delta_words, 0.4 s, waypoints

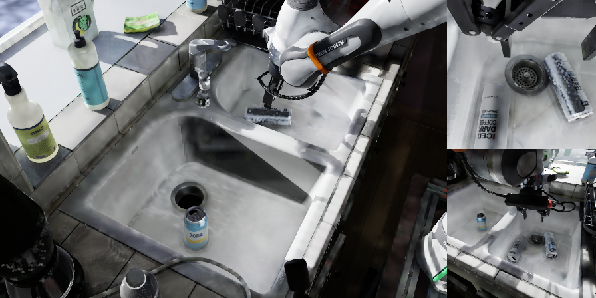R 144 839 937, -10 98 17, 44 -11 89, 78. Camera 847, 0 75 66, 100 0 0

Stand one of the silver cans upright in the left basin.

R right 36 down 118 away 94 tipaway 6 ccw 19 close 1
